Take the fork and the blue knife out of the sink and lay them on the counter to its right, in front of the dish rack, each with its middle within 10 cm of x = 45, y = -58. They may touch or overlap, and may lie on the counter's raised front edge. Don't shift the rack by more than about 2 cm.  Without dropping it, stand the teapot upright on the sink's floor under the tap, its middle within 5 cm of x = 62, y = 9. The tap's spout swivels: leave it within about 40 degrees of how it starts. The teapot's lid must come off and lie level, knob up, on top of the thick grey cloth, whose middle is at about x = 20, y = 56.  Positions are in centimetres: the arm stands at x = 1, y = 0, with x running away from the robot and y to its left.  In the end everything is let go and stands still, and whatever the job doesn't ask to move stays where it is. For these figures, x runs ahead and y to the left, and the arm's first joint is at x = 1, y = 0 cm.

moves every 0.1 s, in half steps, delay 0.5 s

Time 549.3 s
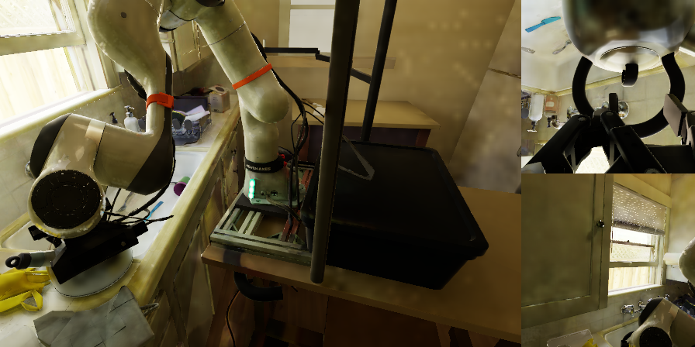C530 R396602366445561558428501431044e459490420

R482536528
R481538527495498497500
R488530520495498497500
R496522514495498497500
R501514507495498497500
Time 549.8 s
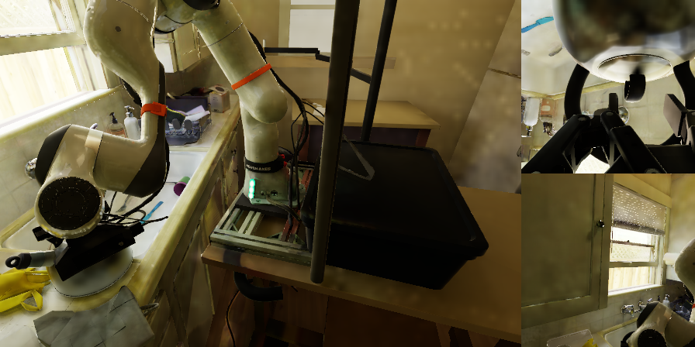C530 R390608372445561557429501430044e456491422

R505508503496496498500
R504506502496496498500
R504504505
R502500506
R502496506
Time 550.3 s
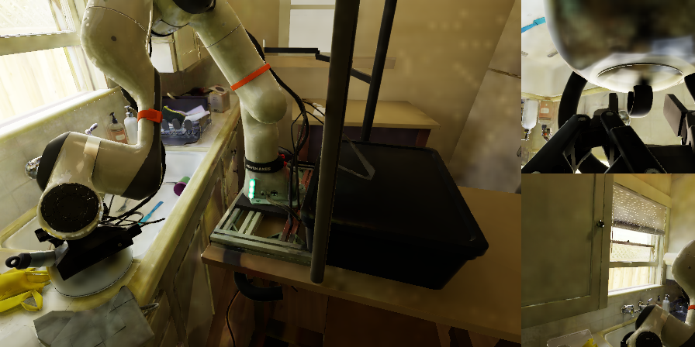C530 R387613376445561557428501430044e454493422

R503494503
R503494500
R502494499
R502496499
hold
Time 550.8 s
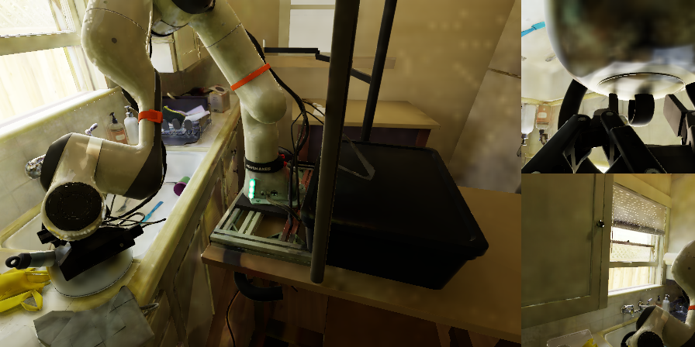C530 R387614376445562556429501429044e453493423

hold
hold
hold
R500502500499502498460
R500502500499502498460
